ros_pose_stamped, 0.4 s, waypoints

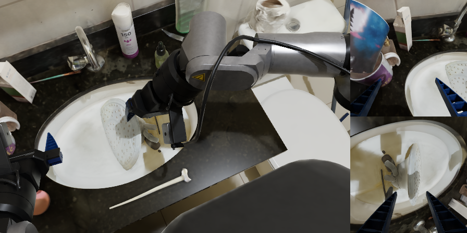R 419 -19 51, 13 46 -88, 3 88 47, 56. L 442 232 95, 81 -9 -58, -13 -99 -3, 101. Camera 136 19 739, 33 -15 -93, -41 -91 0
right_pose: {position: {x: 0.4193, y: -0.0195, z: 0.0514}, orientation: {x: 0.032, y: 0.969, z: 0.239, w: 0.057}}
right_gripper: {position: 0.0555}
left_pose: {position: {x: 0.4416, y: 0.2316, z: 0.0948}, orientation: {x: 0.887, y: -0.062, z: 0.457, w: 0.016}}
left_gripper: {position: 0.1010}

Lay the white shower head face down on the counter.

right_pose: {position: {x: 0.4304, y: 0.0096, z: -0.0049}, orientation: {x: 0.026, y: 0.969, z: 0.237, w: 0.059}}
right_gripper: {position: 0.0565}
